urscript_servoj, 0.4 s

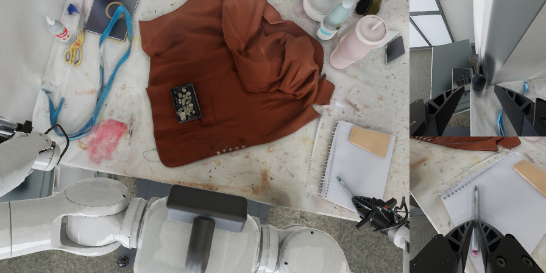R joints -3 34 -38 -90 35 -16 50, 144 -498 33, 41 42 -81, 71 -70 0, 8. L joints 64 38 -8 -133 -153 -38 41, 112 611 150, 7 69 -72, 100 -10 0, 69. Camera 98 10 1072, 15 3 -99, 19 -98 0
servoj([-0.0574, 0.5946, -0.6645, -1.5756, 0.6098, -0.2813, 0.8802]) # right
rq_move(233) # right
servoj([1.1226, 0.6576, -0.1376, -2.3190, -2.6657, -0.6666, 0.7211]) # left
rq_move(60) # left

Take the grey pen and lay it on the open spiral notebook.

servoj([-0.0566, 0.5929, -0.6650, -1.5731, 0.6102, -0.2816, 0.8805]) # right
rq_move(187) # right
servoj([1.1374, 0.5659, -0.1142, -2.2566, -2.6516, -0.7197, 0.7221]) # left
rq_move(57) # left
